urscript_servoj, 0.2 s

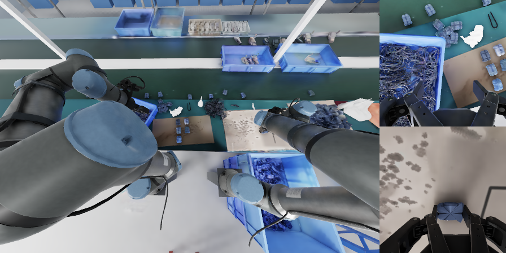R joints -112 -100 -131 -40 90 -31, 340 -522 17, -1 0 -100, 15 -99 0, 48. L joints -52 -93 -102 -246 -79 231, 382 303 219, 24 -6 -97, -26 -96 -1, 87. Camera 71 1 759, 37 3 -93, 2 -100 -2
servoj([-1.9473, -1.7461, -2.2823, -0.6917, 1.5754, -0.5374]) # right
rq_move(117) # right
servoj([-0.9153, -1.6176, -1.7844, -4.2884, -1.3733, 4.0283]) # left
rq_move(1) # left

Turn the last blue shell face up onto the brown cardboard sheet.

servoj([-1.9477, -1.6875, -2.2312, -0.8374, 1.6177, -0.5538]) # right
rq_move(232) # right
rq_move(0) # left
